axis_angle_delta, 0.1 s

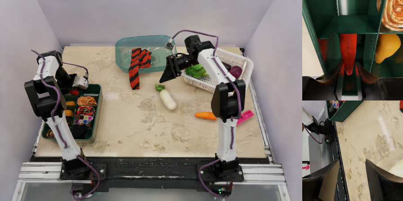R 379 -45 211, -15 91 -39, 64 -21 -74, 49. L 404 444 62, 0 -14 -99, -100 2 0, 21. Camera -154 6 977, 48 0 -88, 1 -100 0

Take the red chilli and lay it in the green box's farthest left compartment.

right position: 0.0 0.0 0.0; gripper: 5.0
left position: -0.2 -0.1 -1.2; rotation: -0.89 0.30 0.34 0.3; gripper: 0.7
